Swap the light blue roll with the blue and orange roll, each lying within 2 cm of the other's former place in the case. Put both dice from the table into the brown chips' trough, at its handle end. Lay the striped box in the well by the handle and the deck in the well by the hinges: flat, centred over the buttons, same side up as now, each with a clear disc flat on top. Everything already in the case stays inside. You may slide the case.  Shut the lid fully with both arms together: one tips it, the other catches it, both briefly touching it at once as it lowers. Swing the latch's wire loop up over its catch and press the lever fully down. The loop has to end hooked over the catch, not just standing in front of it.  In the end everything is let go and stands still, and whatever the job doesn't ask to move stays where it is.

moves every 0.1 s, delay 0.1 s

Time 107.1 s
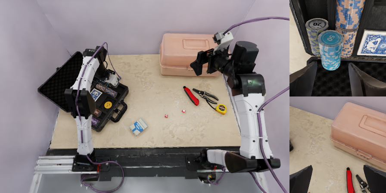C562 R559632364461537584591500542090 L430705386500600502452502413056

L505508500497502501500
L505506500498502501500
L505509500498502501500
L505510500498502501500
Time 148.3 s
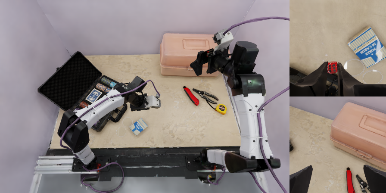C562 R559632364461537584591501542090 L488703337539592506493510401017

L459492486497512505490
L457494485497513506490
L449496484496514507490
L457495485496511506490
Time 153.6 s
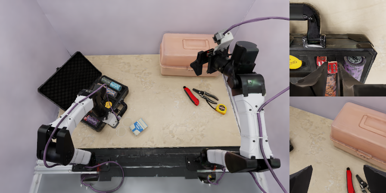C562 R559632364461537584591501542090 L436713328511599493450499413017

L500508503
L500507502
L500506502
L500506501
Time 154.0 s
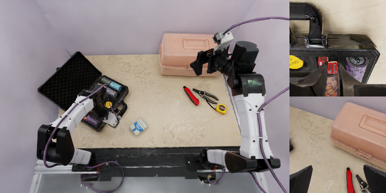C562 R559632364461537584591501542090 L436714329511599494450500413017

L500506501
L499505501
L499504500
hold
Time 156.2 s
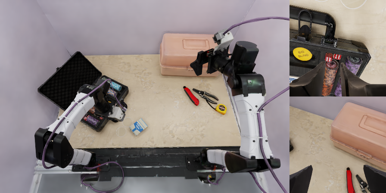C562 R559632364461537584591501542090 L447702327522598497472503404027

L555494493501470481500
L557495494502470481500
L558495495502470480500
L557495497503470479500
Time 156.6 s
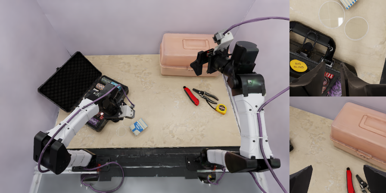C562 R559632364461537584591501542090 L460703323532595505499506400027

L556496499504470479500
L554498501504470479500
L551499503505470479500
L547500507506471480500
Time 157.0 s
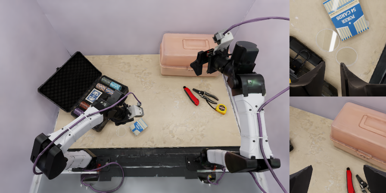C562 R559632364461537584591501542090 L473707320541590514525504403027

L542499509506473481500
L538496511507476483500
L534493512507480484500
L530492511507484486500
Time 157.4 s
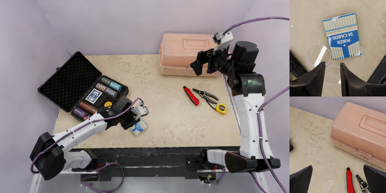C562 R559632364461537584591501542090 L481712319545586525546502411027

L526492510506487487500
L523492509506489489500
L522493508506491490500
L522493506505492491500
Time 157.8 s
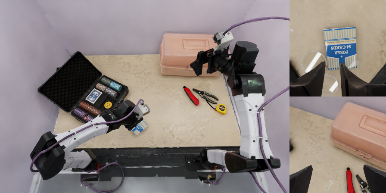C562 R559632364461537584591501542090 L485713320546582532556501417027

L521494506505493491500
L519495506504494492500
L516494506504496493500
L514492506504497494500
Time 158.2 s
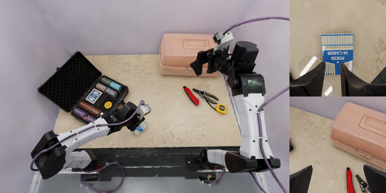C562 R559632364461537584591501542090 L487714320547581535560500420027

L513491505504499494500
L513492504504499494500
L512492503504500495500
L511493503504500496500
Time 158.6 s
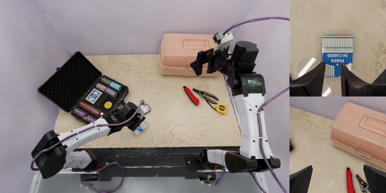C562 R559632364461537584591501542090 L489713320549579537561499421027

L507494503503500497500
L504495503
L501497502
hold
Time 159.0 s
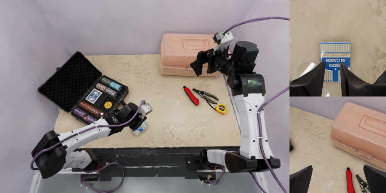C562 R559632364461537584591501542090 L490712321551577539561500421027

hold
hold
L498503496500500500540
L497507493500499500540
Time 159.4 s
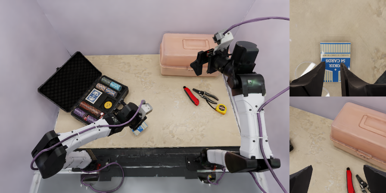C562 R559632364461537584591501542090 L491712321551577539561500421038

L497516493500499500540
L498520495500500500517
L500519499501500499512
L502517502
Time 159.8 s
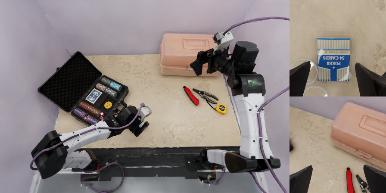C562 R559632364461537584591501542090 L489717319550577539562500421081

L502516502
L502513502
L502511502
L501511502
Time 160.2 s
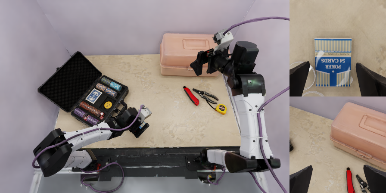C562 R559632364461537584591501542090 L490721319551577540562500421081

L500513501
L499514500
L499512500
L500508500
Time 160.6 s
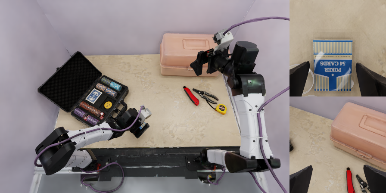C562 R559632364461537584591501542090 L490724319551576540562500421081

L500505500
L499504500
L499505500
L498505499
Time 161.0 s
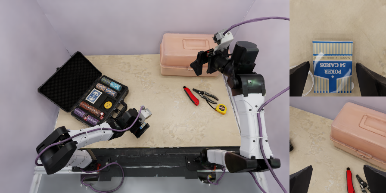C562 R559632364461537584591501542090 L490724320551576540562500421081

L498505499
L498503499
hold
hold
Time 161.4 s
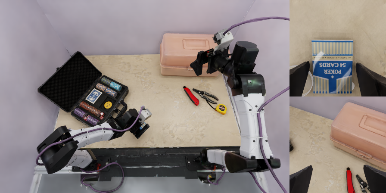C562 R559632364461537584591501542090 L490725319551577540562500421081

hold
L500501500500500500460
L500501500500500500460
L500501500500500500460
L500500500500500500460
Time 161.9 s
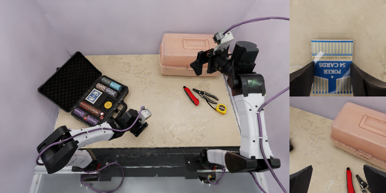C562 R559632364461537584591501542090 L490725319551577540562500421059

L499500500500500500460
L500500500500500500460
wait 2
L500478500
L500456500
L499435500
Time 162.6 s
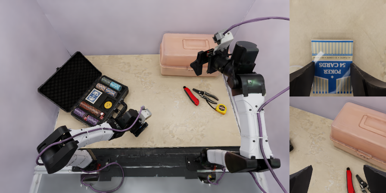C562 R559632364461537584591501542090 L489724319549578538562500421059

L502419503
L490428510501497499490
L474448513498495502490
L458475516495492504490
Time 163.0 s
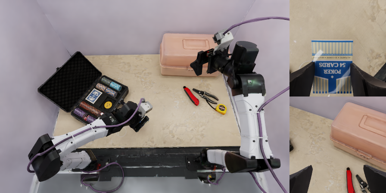C562 R559632364461537584591501542090 L489702322551575542563500423059

L452488519494491505490
L457489518496493503490
L463485519498495500490
L467481522500496499490
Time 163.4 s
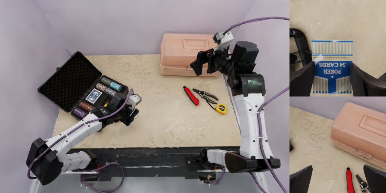C562 R559632364461537584591501542090 L473705329538582542573500432059

L468479524501496498490
L468479525501496498490
L468481525500496498490
L468484524499496499490
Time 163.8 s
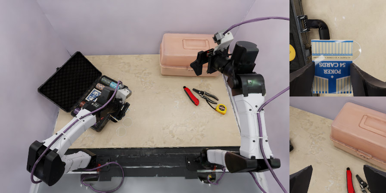C562 R559632364461537584591501542090 L460702336533583545580501440059

L468487524499496499490
L470488522499497499490
L473487520500497499490
L479486518500498499490
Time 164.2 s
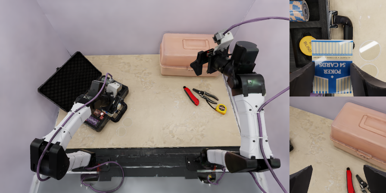C562 R559632364461537584591501542090 L448703343527585545585501447059

L486489514
L491492511501501498490
L493495509501501497490
L495495509501501497490
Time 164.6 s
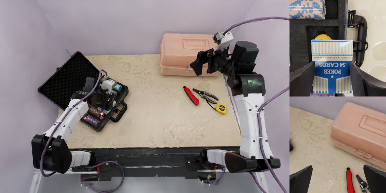C562 R559632364461537584591501542090 L443704346525586545586501450059

L496494509502501497490
L497494510502501497490
L498493511503501497490
L498493511503500497490
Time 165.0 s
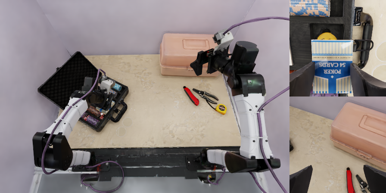C562 R559632364461537584591501542090 L441706347524587543587500451059

L499492511504500497490
L501490510504501497490
L502489509504501497490
L502490508504502497490
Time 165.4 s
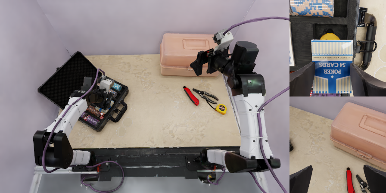C562 R559632364461537584591501542090 L440706348524587543587500452059

L502490507504501497490
L503490507504501497490
L503490506503501497490
L503491505503501498490
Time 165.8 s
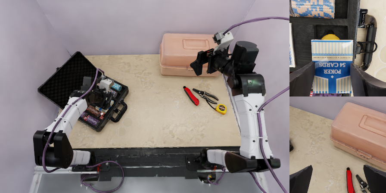C562 R559632364461537584591501542090 L440706348525586544587500451059

L502491505
L501493504
L500495502
L500497501
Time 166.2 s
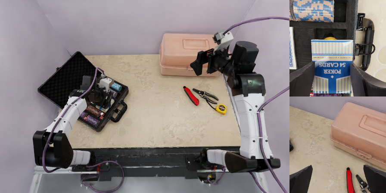C562 R559632364461537584591501542090 L441704350527585546587499450059

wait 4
L499504505499501501490
L499509509497502501490
L499510510497502501490
L499517506496501501490
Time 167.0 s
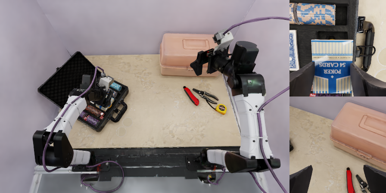C562 R559632364461537584591501542090 L440703352527585546586500450059

L500520501496501501490
L501519500
L502520500497500500490
L501523497496500500490
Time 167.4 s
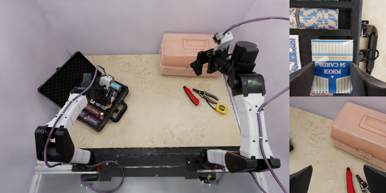C562 R559632364461537584591501542090 L440705354527584547586501449059

L501525495496500501490
L501528493495500501490
L501527492494500501490
L501524493494500501490
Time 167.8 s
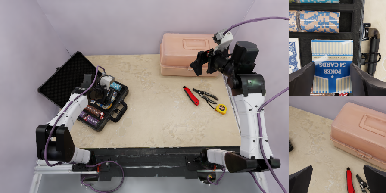C562 R559632364461537584591501542090 L441707355527584547586501449059

L501521492495500501490
L501519492495500501490
L501518491495500501490
L501518491495500501490
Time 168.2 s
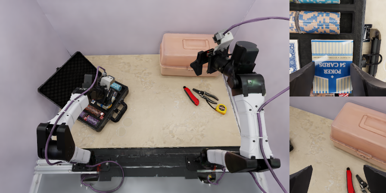C562 R559632364461537584591501542090 L441708355527584547586501449059

L500516491495500501490
L500512494496500501490
L499506496
L499506496
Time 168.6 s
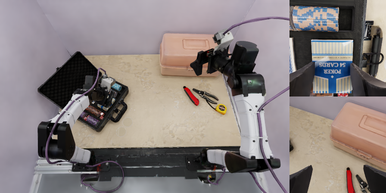C562 R559632364461537584591501542090 L441711354527585545586500449059

L499505496
L500504496
L500504496
L499504496
L499504496
L499504497
L500504497
L500504497
L499503497
L499503497
L499503497
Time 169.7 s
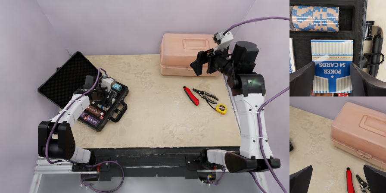C562 R559632364461537584591501542090 L440711354526586545586500449059

L500502497
L500502497
L500502497
L500502497
L500502497
L500502497
L500502497
L500502497
L500502497
L500502497
L499502495498500501490
L498503493497500502490
L498504493496500502490
L498506493496500502490
L498505495497500502490
L498504495497500501490
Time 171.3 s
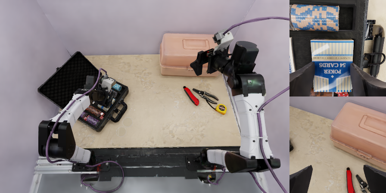C562 R559632364461537584591501542090 L440712354525586544586501449059

L498502496
L499502496
L499502496
L499501496
L499501496
L499501496
L499501496
L499501496
L499501496
L499501496
L499501496
L500499496497500501490
L501497495495500502490
L500498494492500504490
L499499493491500505490
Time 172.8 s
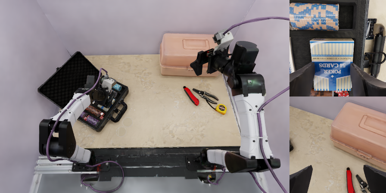C562 R559632364461537584591501542090 L440712354524588541586501449059

L499501493492499505490
L499504493494499504490
L499503493496499502490
L500502494497499501490
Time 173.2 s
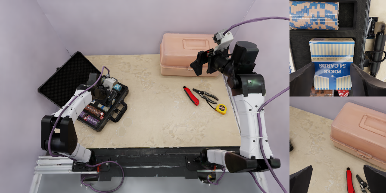C562 R559632364461537584591501542090 L440713354521591537586502448059

L500502494
L500502494
L500502494
L500501494
L500501494
L500501495
L499501496
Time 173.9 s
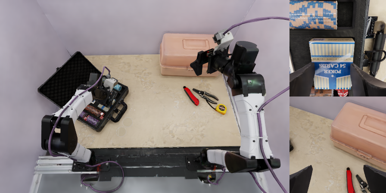C562 R559632364461537584591501542090 L441714353520591535586501448059

L498499496
L497497497
L497497497
L498497497
L499497497
L499497497
L499497497
L500497497
L500497497
L500500498
L500502499
L501503501
L503503503
L503503504
L503504505
L503505505
L502505504
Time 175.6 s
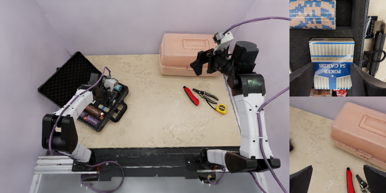C562 R559632364461537584591501542090 L441714353520592534586500449059

L501505504
L500505503
L501505503
L501505503
L501506503
L500505503
L500505503
L501505503
L501505503
L500503503
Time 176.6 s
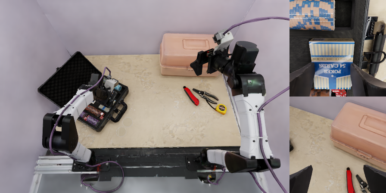C562 R559632364461537584591501542090 L441715353521592534586500449059

L500503503
L500503503
L500502502
L500502502
L500502502
L500502502
L500502502
L500502502
L500502502
L500502502
L500502502
L500502502501500500514
L500502502501500500513
L500502502501500500513
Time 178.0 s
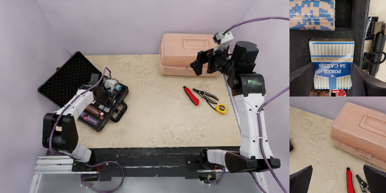C562 R559632364461537584591501542090 L441716353520592534586500449060

L501502502501501500511
L500502502501501500511
L500502502501500500511
L500480502501500500511
L501459502501501500511
L507452490500500500510
L515446488505501499500
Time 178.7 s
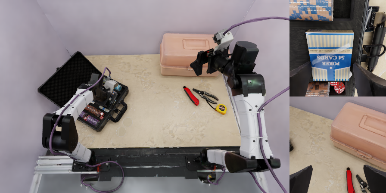C562 R559632364461537584591501542090 L439714347516596524587498450072

L526451486510501497500
L531456484513501496500
L531465487516500496500
L529476487515498496500
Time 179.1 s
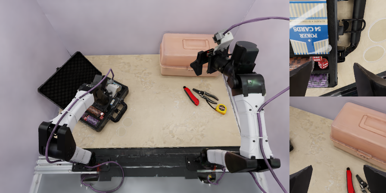C562 R559632364461537584591501542090 L445707333515597519585497448072

L530482488515498496500
L531483491515497495500
L532488494516497493500
L532493498516497492500
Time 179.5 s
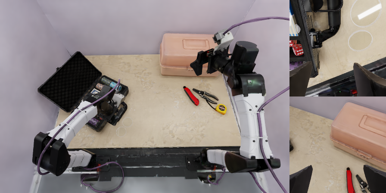C562 R559632364461537584591501542090 L451709319511598515585499447072

L530495504516497492500
L531495513517497490500
L532493521519497489500
L531492525519497488500
